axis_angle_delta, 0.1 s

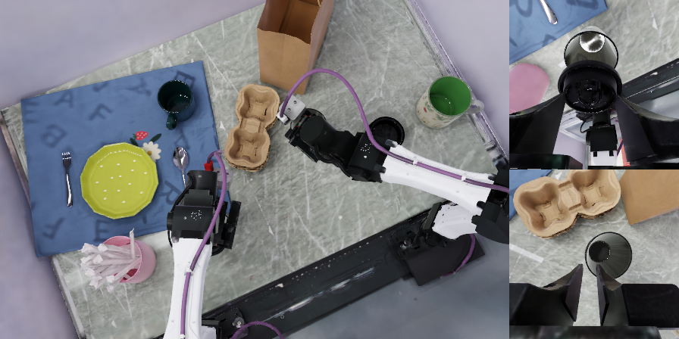R 321 -91 171, 67 22 -71, 45 -88 15, 22. L 208 196 165, 12 -10 -99, -59 -81 1, 73. Camera 66 139 1309, 20 -8 -98, -42 -91 -1

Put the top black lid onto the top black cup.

right position: 0.5 0.7 -2.0; rotation: 0.34 -0.30 0.89 0.4; gripper: 2.2
left position: 1.0 -0.8 -1.5; rotation: 0.41 0.91 -0.02 0.9; gripper: 7.0
